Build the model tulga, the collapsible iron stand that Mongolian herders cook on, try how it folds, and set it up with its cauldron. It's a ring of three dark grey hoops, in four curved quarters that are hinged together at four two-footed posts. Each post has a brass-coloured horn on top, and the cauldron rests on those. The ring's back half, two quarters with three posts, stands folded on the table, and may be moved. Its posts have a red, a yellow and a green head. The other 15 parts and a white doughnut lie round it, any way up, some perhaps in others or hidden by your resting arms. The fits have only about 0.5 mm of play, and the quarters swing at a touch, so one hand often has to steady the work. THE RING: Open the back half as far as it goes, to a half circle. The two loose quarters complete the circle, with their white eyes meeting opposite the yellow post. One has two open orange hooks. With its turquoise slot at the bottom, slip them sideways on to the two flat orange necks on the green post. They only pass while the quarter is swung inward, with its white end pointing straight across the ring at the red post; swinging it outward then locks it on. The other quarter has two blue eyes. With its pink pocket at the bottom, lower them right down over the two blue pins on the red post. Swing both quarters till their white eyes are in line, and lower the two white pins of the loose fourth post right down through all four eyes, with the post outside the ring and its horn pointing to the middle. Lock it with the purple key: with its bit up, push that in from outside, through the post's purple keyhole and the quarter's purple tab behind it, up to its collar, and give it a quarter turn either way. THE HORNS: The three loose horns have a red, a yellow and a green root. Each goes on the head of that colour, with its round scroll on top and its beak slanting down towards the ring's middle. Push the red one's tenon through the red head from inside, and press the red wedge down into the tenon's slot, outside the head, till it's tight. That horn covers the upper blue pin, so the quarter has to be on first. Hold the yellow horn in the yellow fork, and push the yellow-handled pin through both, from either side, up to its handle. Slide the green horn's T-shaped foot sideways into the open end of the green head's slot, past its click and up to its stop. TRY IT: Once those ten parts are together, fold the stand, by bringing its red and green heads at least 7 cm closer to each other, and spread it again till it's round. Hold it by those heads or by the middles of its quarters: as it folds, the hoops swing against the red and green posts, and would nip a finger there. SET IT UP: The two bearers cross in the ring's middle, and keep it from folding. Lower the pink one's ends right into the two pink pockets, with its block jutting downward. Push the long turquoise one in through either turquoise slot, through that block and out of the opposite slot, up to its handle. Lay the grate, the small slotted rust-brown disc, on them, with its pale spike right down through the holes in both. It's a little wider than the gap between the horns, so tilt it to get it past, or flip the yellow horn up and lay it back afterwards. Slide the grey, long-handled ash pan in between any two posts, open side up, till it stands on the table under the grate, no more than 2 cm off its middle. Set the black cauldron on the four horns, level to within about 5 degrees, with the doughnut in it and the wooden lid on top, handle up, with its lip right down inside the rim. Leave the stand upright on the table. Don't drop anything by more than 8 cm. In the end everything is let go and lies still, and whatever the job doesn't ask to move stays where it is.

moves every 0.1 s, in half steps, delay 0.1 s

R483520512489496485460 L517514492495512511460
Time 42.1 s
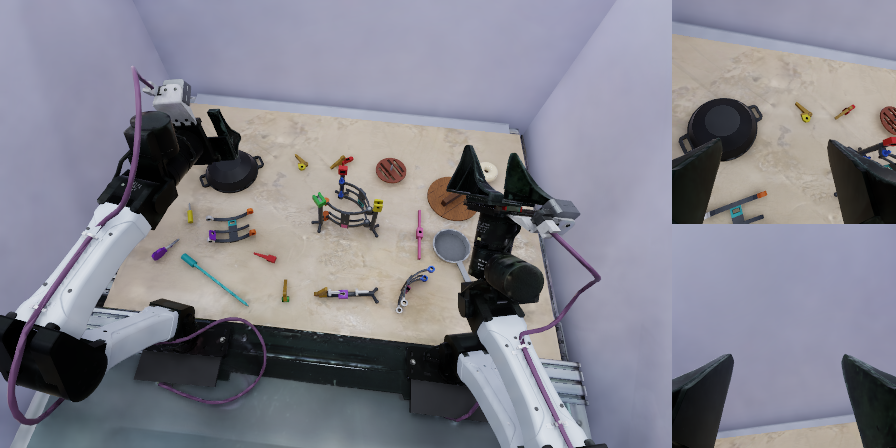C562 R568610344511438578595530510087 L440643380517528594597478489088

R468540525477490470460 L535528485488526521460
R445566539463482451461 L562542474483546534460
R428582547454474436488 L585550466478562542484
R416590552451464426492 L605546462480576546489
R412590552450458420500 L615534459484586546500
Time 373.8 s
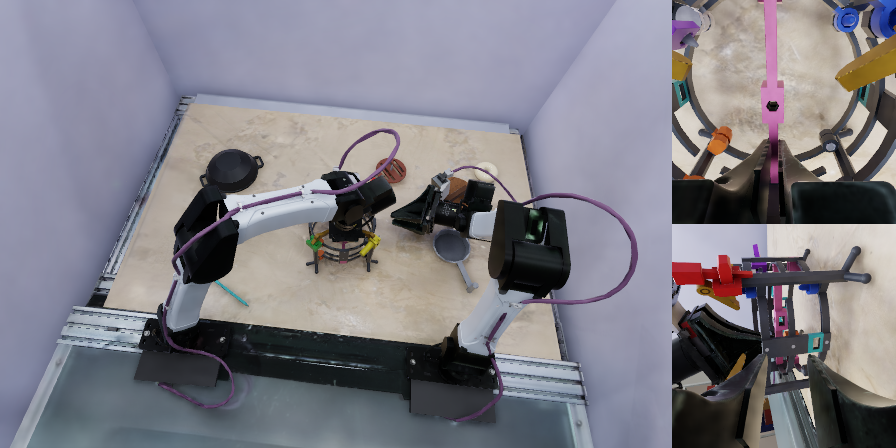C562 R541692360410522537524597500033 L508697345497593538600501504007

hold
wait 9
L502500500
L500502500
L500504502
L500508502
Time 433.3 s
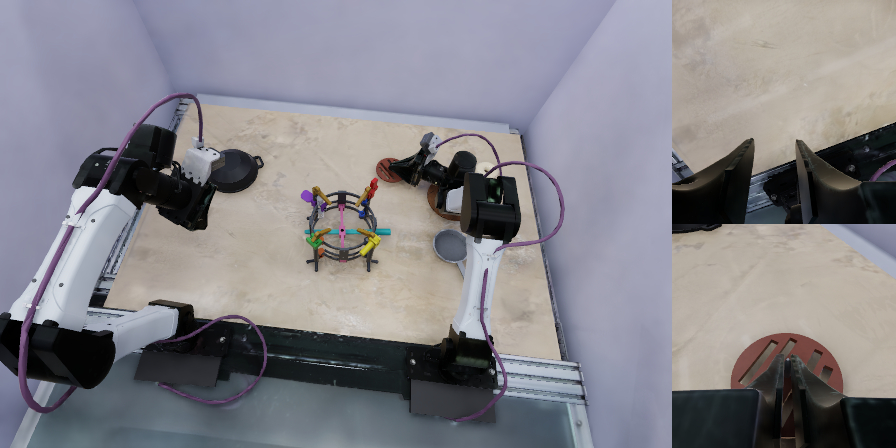C562 R544703409412501547547502588006 L432667341522591535584500446038

R481408468451498513495 L581452503516570504500
R469374449433496518495 L599438503522584504500
R462350437426496523495 L609434502524592502500
R453354428420496524495 L611432502526596502500
R448374418414494524495 L612432500528598499500
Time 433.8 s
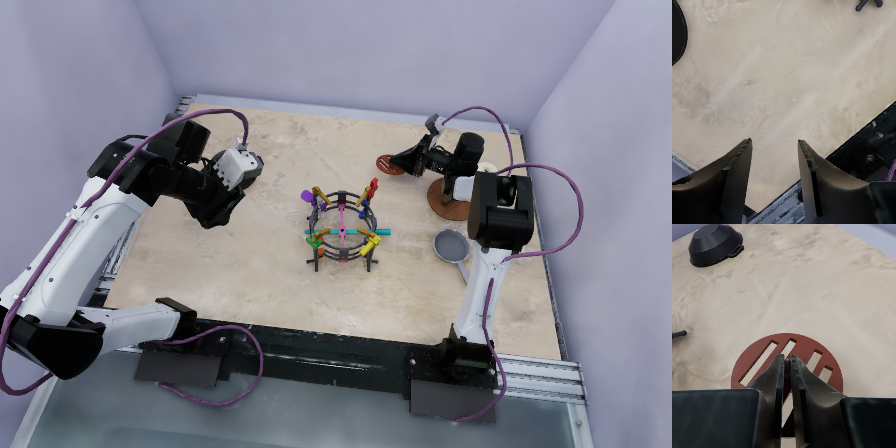C562 R542688405412507546546530583006 L448658341535588532553510416038

R448398416408496523495 L614434499530598499500
R450402418406498521495 L614432495532600497500
R452394420408500521495 L616432495532600497500
R452382420411500518495 L616432493534600495500
R450382414409500517495 L616432491533598493500
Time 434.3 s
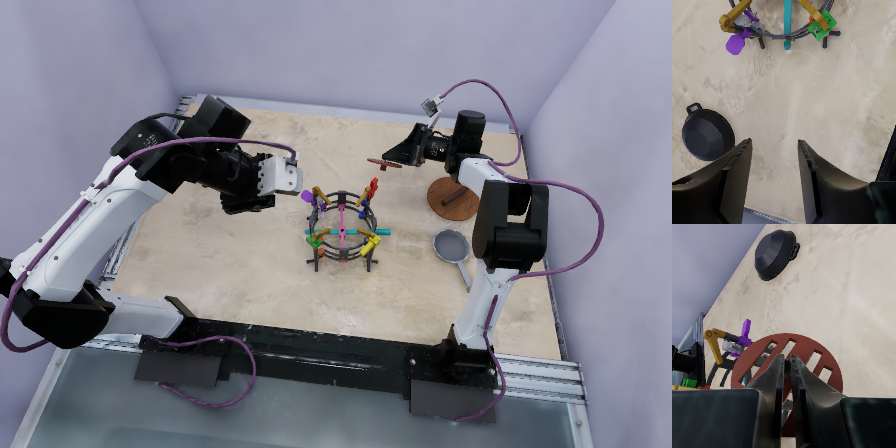C562 R533673394410519538539573556006 L471646342551583522497527404038

R450384412407500517495 L614434489533598491500
R447392405401502515495 L603438488529588489500
R446400399395504514495 L593442489527580487500
R444404397390506510495 L573456489521564490500
R444406397390508506495 L559462488515550491500
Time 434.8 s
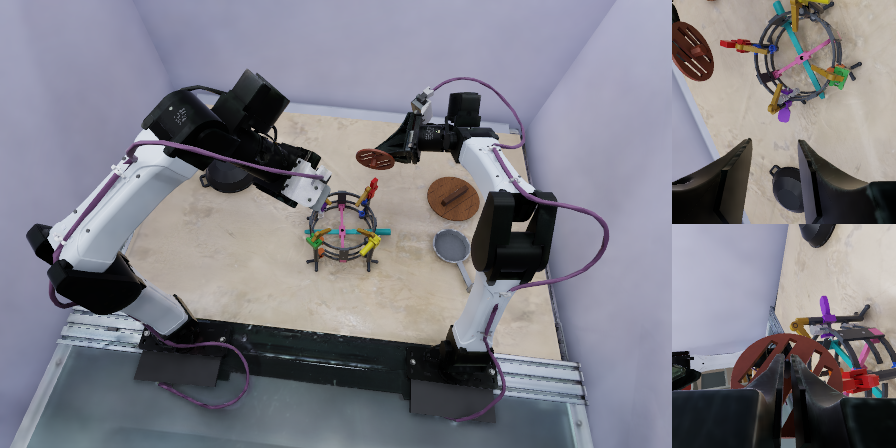C562 R525658383408530526533594508006 L491635342562578508453545424038

R444414395390510504495 L535476489509532493500
R446420395390512502495 L519484488503518494500
R446432395389512498495 L507492487500510496500
R446438397391514494495 L505492489497506494500
R446450399393514492495 L505492489497506494500
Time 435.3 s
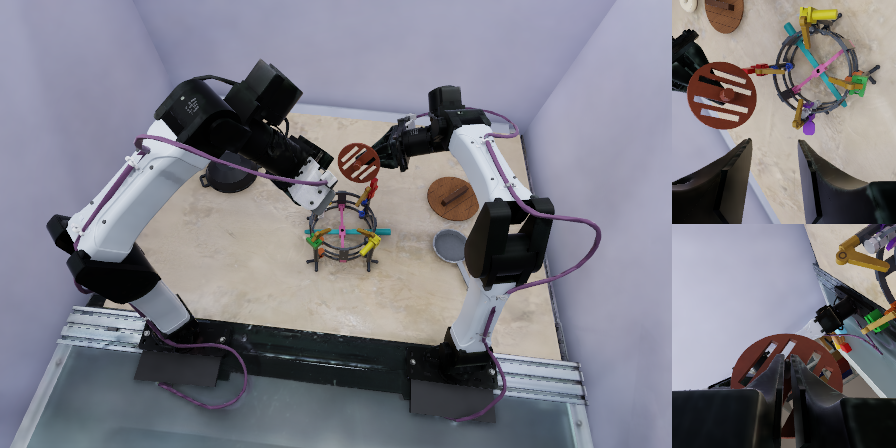C562 R513649368410543506533576443006 L496632343564577503443550435038

R448460398394516488495 L505492489497506494500
R453470406406516487495 L505492491498504496500
R458478414416514486495 L501494494
R467488425435510490495 L500494496
R474500434449506493495
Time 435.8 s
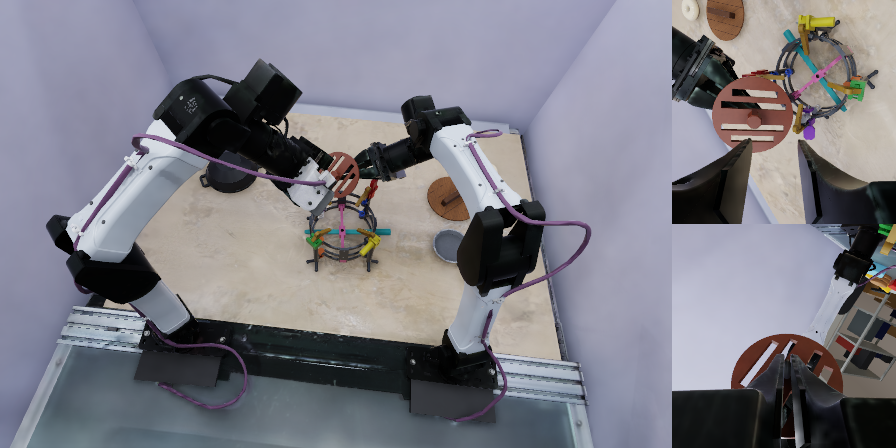C562 R504648354414550487533533412006 L497631341566575501443551435038

R487498451465504495495
R495488464480504500495
R499478472490502503495
R500476474492502505495
R500474474494500505495
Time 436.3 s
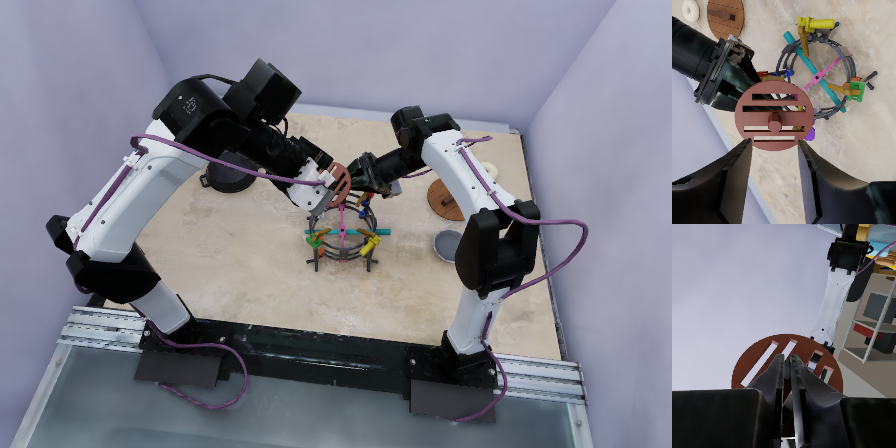C562 R502652352416551483532521407006 L497631341566575501443551435038

R500474474496500504495
R500474476
R498480482
R497488490
R498498496494498505495
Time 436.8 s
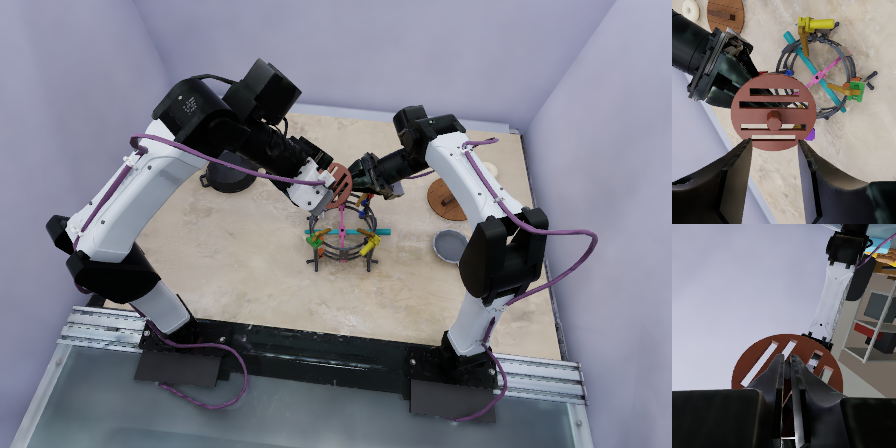C562 R502648349416551483531522407006 L497631341566575501443551435038

hold
hold
R498504502
R498506504
R498508504
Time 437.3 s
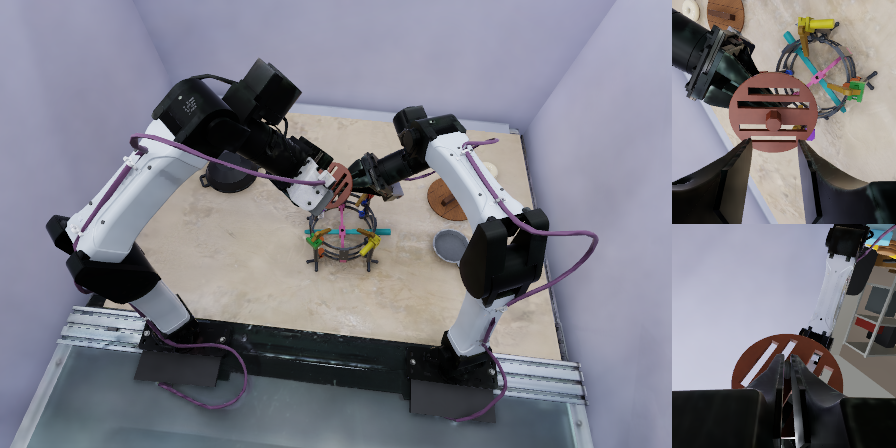C562 R502647348415549482531520407006 L497631341566575501443551435038

R498508504
R499510506
R498508504
R500506504
hold
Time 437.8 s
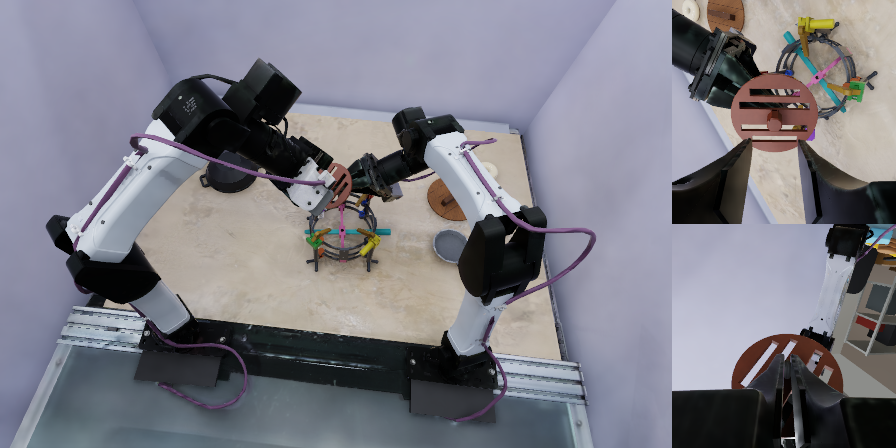C562 R502648348415549481531519407006 L497631341566575501443551435038

hold
hold
L507510505502500500500
L511522507504500502500
L517532510
L519538512504500504500
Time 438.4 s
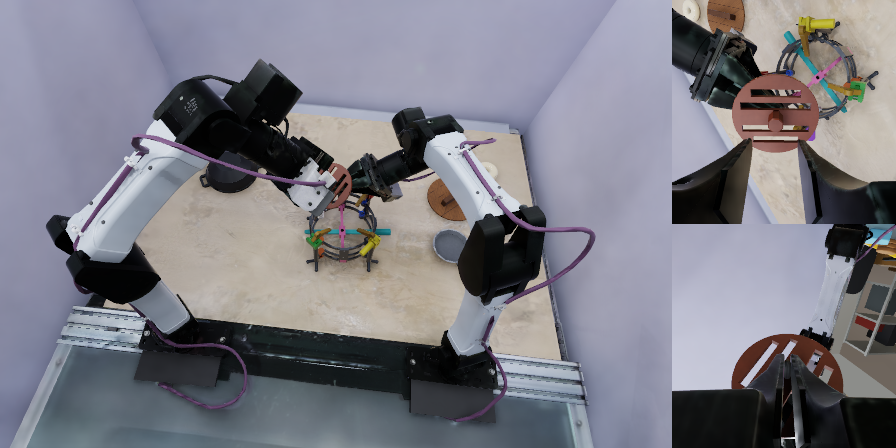C562 R502648348415549481532519407006 L498633341565576500442550436038

L515528513
L511514513
L507508509
L505506508
L505508506
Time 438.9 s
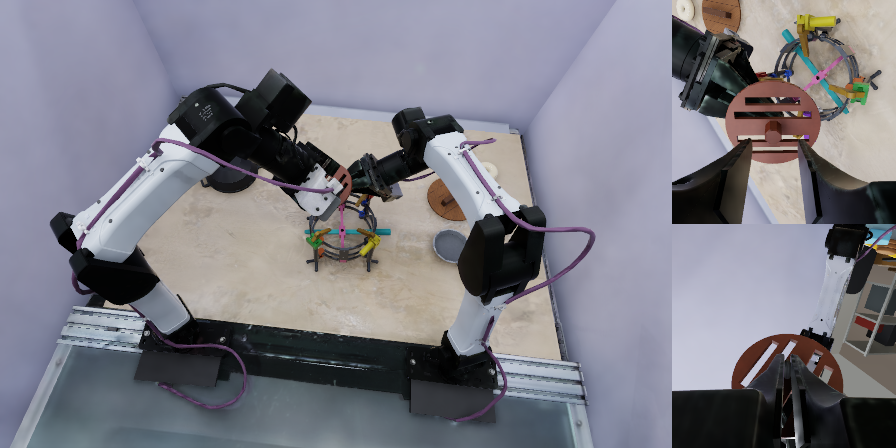C562 R502648348415549481532519407006 L499635342564577501441550436038

L507512507
L509516507
L507512505
L507510505
L509512505
